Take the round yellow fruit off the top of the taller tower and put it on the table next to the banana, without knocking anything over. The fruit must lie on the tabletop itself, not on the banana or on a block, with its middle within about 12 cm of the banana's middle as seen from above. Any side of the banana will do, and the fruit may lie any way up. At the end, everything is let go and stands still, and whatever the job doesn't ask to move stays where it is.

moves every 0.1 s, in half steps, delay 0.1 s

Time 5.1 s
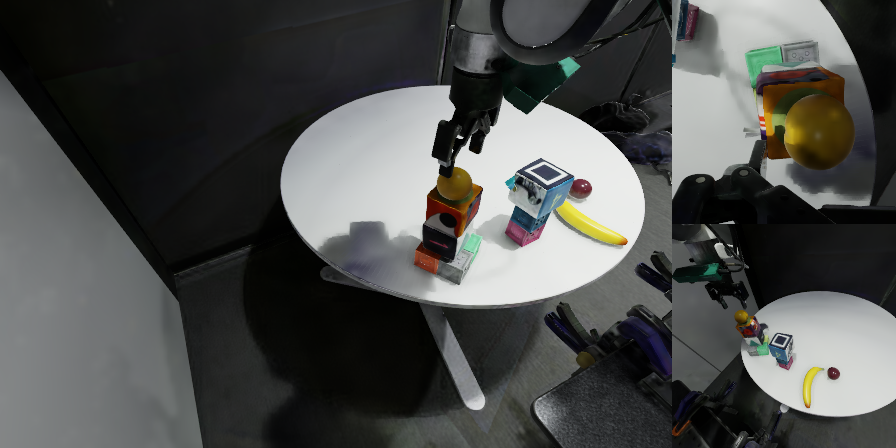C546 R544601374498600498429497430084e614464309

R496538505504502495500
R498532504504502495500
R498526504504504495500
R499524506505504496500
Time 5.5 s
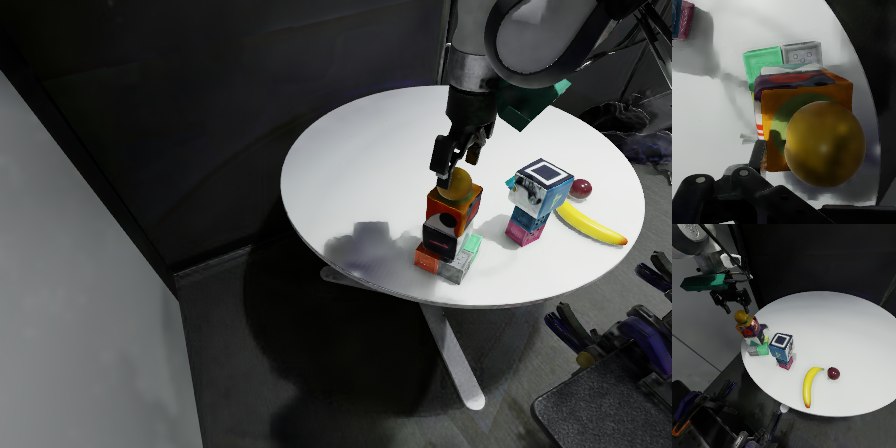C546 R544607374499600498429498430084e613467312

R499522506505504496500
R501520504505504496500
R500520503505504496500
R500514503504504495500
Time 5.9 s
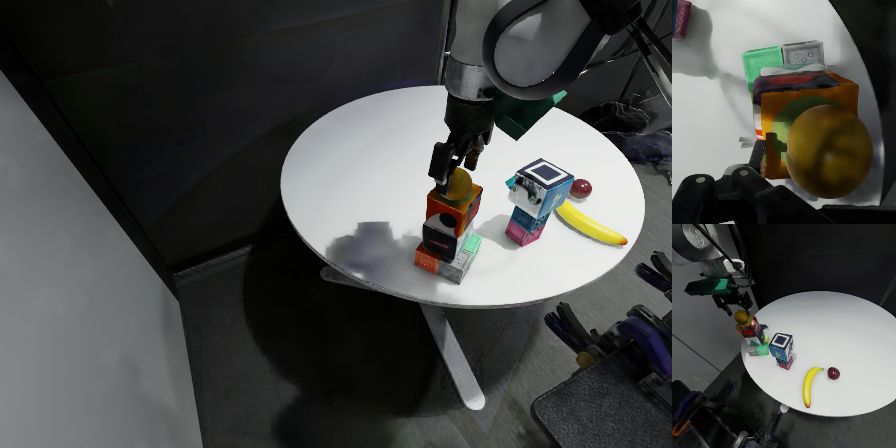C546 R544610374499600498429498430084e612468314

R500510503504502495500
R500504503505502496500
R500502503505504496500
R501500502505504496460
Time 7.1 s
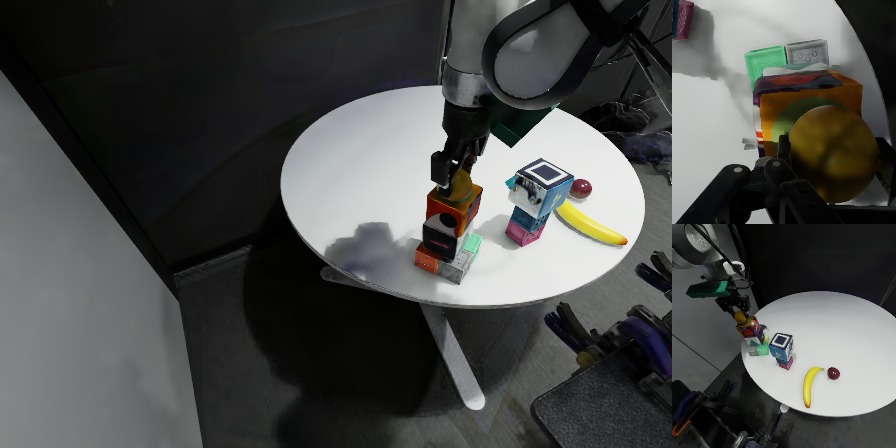C546 R544611374500600500428500431054e611469314

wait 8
R512482503
R524464505
R551456512
R578448515
R600448512
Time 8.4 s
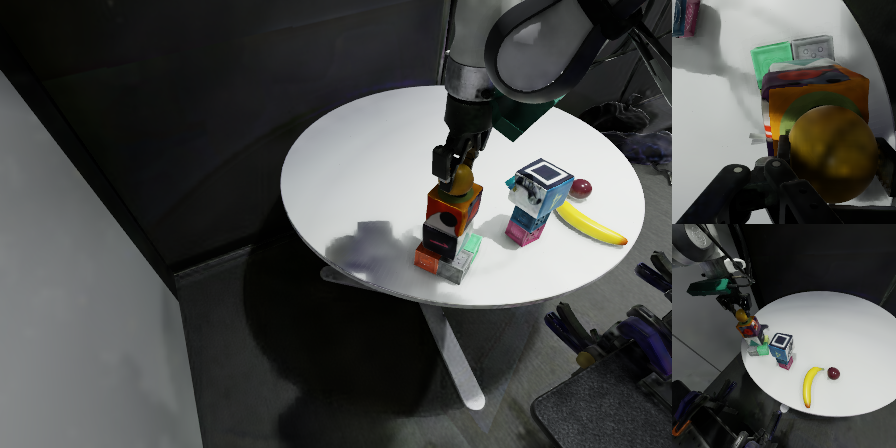C546 R547608378500600502427501432054e613467313

R586456499
R590462494494496499490
R591468493494496499490
R601470496494496499490
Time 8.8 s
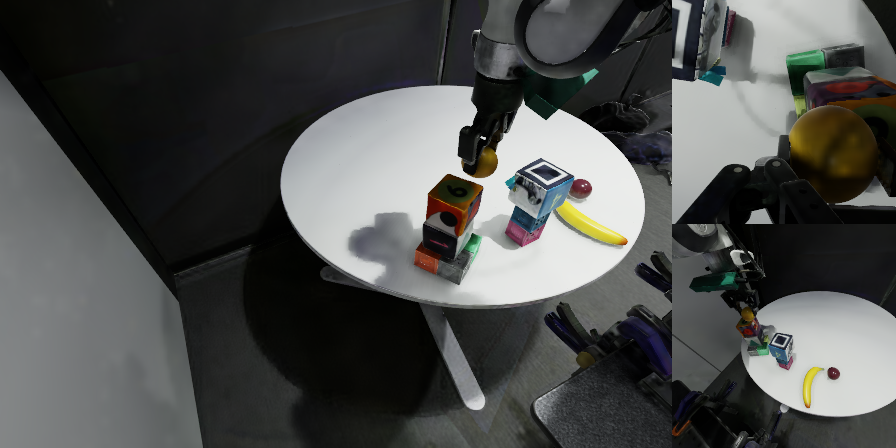C546 R558604382500600502427501432054e618464310

R584474493494496499490
R587476494494496499490
R589478493494496499490
R598478496494496499490
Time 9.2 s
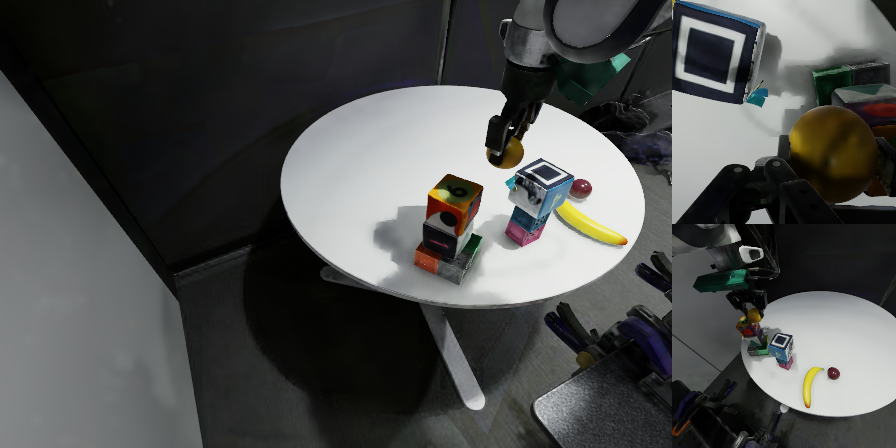C546 R570602385501600502427502432054e622462308

R581480493496496501490
R583480495496496501490
R585482495496496501490
R595482498497496502490
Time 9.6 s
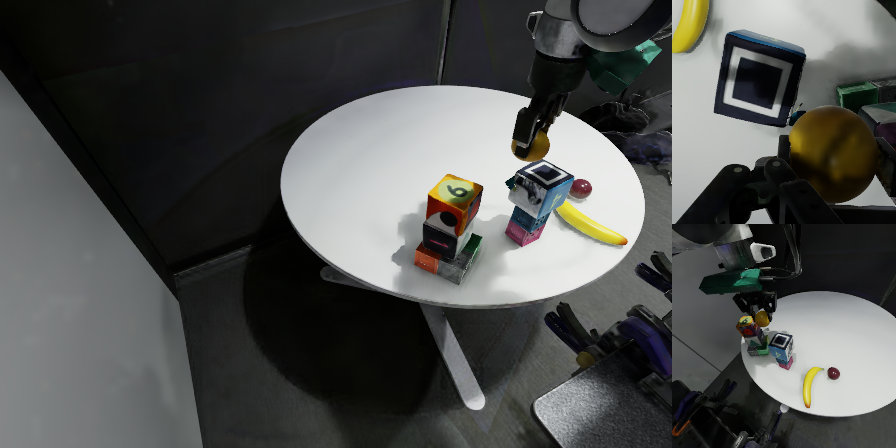C546 R582601388501600501427502432054e625461307

R577484494497496502490
R578486495497496502490
R579488497497496502490
R588490503497496502490
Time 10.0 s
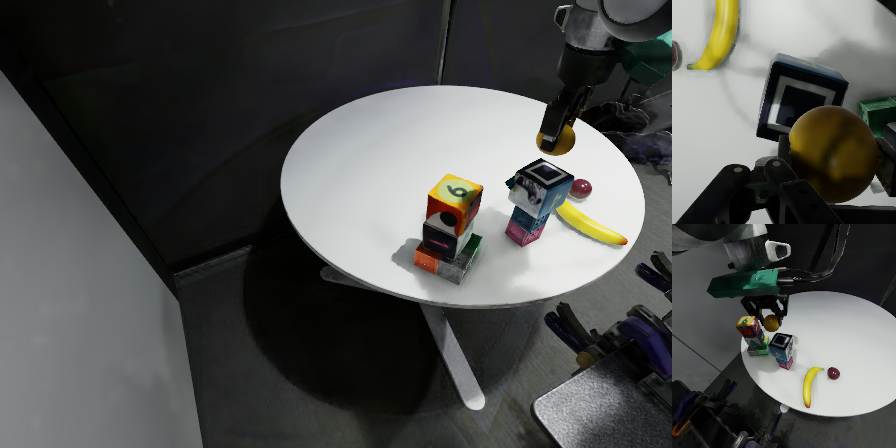C546 R594601390502600501427502432054e628460306

R572490497498496504490
R574494500498496504490
R576496499498496504490
R585498505498496504490
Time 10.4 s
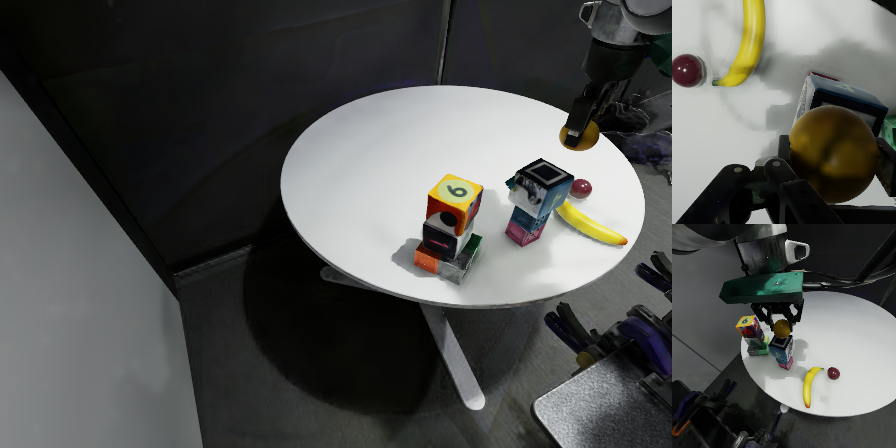C546 R605602393502600500427502432054e631460306

R567498501499496506490
R570504504499496506490
R571510506501496504490
R580516509501496504490
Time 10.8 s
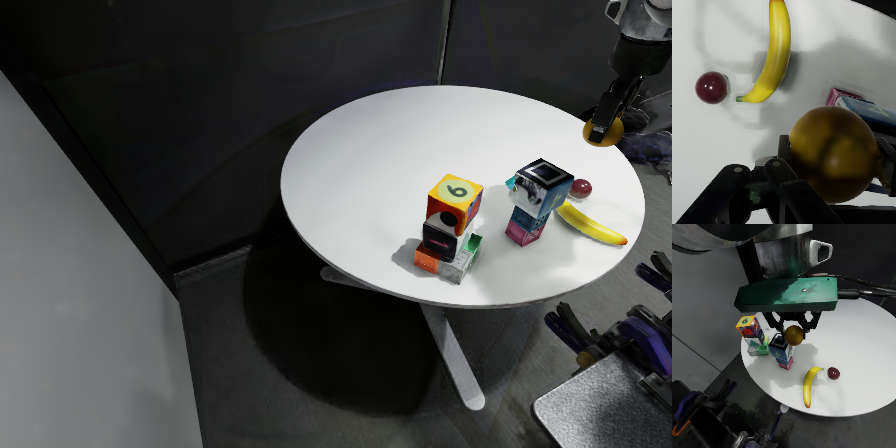C546 R617602395502600500427502432054e633460307

R564516506501496504490
R563524509499496506490
R565532512499496506490
R573538516499496506490
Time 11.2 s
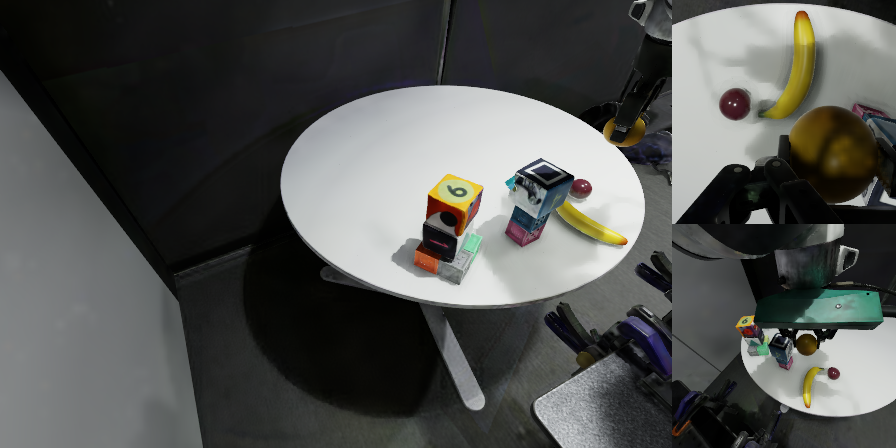C546 R628605397502600500427502432054e636461310

R559532517499496506490
R554542520501496504490
R550554521501496504490
R555564522501496504490
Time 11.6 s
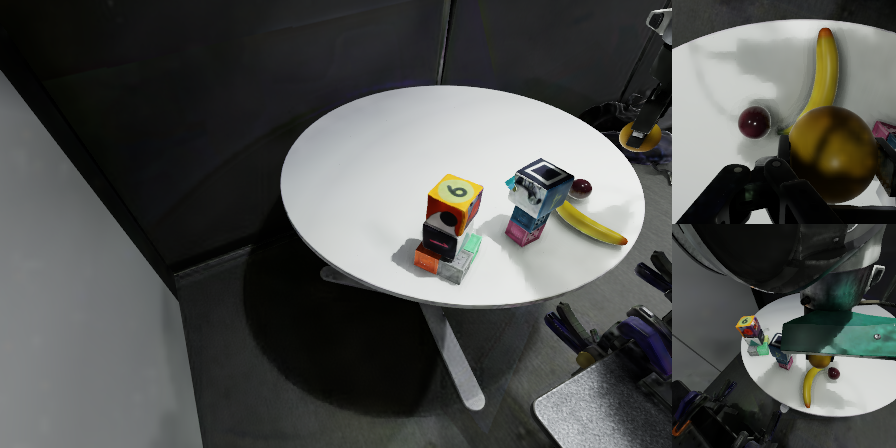C546 R638610399502600500427502432054e639464314

R545554517499496506490
R539564516
R533572518
R532584517
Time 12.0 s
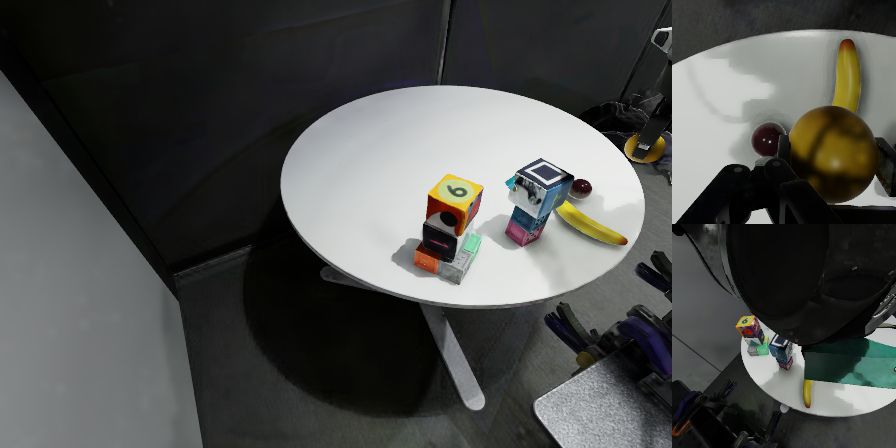C546 R644619400502600500427501432054e641468322

R523570515
R519576513
R514582512
R514592512
